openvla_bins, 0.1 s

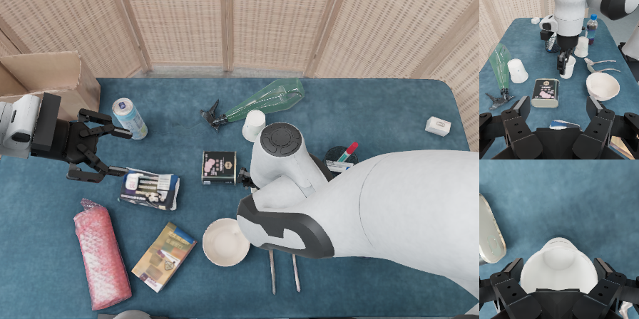R 65 83 822, -1 36 93, 95 30 -10, 85. L -235 -14 632, 81 19 55, 3 93 -36, 70. Camera 848, 1 -37 -93

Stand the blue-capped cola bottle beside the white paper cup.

129 122 114 128 128 128 248 128 128 128 128 128 128 211
